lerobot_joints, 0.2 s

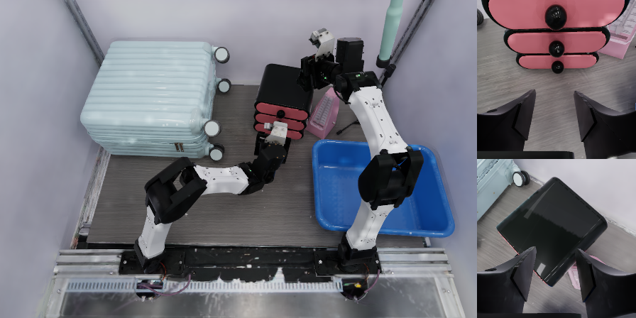R joints 7 107 107 -31 -20 -11, 517 -188 280, 76 45 -47, 50 -87 -1, 55. L joints -58 116 70 27 -42 -11, 374 -88 116, 94 -24 -26, -26 -97 -2, 55. Camera -172 15 956, 50 2 -87, 0 -100 -2
{"right_j1.pos": 6.6, "right_j2.pos": 106.6, "right_j3.pos": 106.8, "right_j4.pos": -30.6, "right_j5.pos": -20.2, "right_j6.pos": -11.2, "right_grip.pos": 61, "left_j1.pos": -57.9, "left_j2.pos": 115.7, "left_j3.pos": 69.6, "left_j4.pos": 27.4, "left_j5.pos": -41.5, "left_j6.pos": -11.1, "left_grip.pos": 62}

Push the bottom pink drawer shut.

{"right_j1.pos": 6.7, "right_j2.pos": 106.0, "right_j3.pos": 106.5, "right_j4.pos": -30.9, "right_j5.pos": -20.0, "right_j6.pos": -11.3, "right_grip.pos": 61, "left_j1.pos": -58.2, "left_j2.pos": 116.2, "left_j3.pos": 70.2, "left_j4.pos": 26.6, "left_j5.pos": -41.6, "left_j6.pos": -11.6, "left_grip.pos": 62}
